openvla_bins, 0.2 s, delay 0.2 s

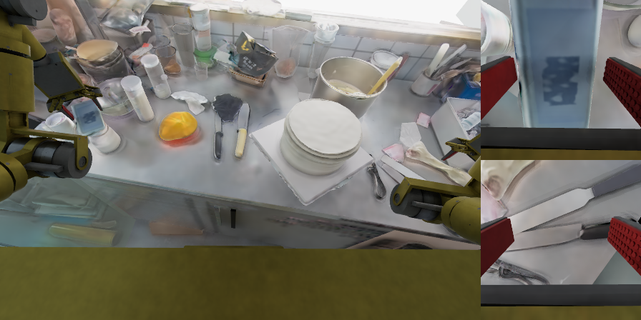R 640 32 604, 21 44 87, 38 79 -49, 83. L -511 -157 686, -10 43 90, 85 -42 30, 80. Base. Head 0 57. Camera 657, 3 -54 -84

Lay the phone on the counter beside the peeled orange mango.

128 128 128 128 128 128 255 128 129 129 128 128 128 255 128 128 128 128 128
